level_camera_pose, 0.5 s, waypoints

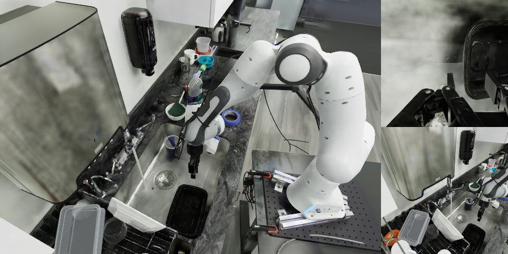R 19 899 542, 0 91 -42, -25 -41 -88, 45. Camera 867, 0 73 69, 100 0 0
R505725386500591458475459412045

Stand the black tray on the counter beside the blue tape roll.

R504743374499591459475460412045
